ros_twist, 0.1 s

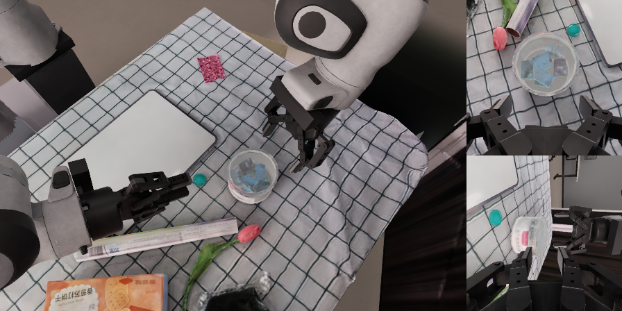R 609 222 108, 35 89 -28, 6 28 96, 34. L 692 409 84, -12 -41 -90, -96 29 0, 85. Camera 808 142 621, -30 33 -90, 75 67 0

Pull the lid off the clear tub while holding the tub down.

right_twist: {linear: {x: 0.015, y: 0.025, z: -0.011}, angular: {x: 0.05, y: 0.02, z: -0.09}}
right_gripper: {position: 0.034}
left_twist: {linear: {x: 0.020, y: 0.001, z: -0.010}, angular: {x: -0.03, y: -0.03, z: 0.00}}
left_gripper: {position: 0.085}
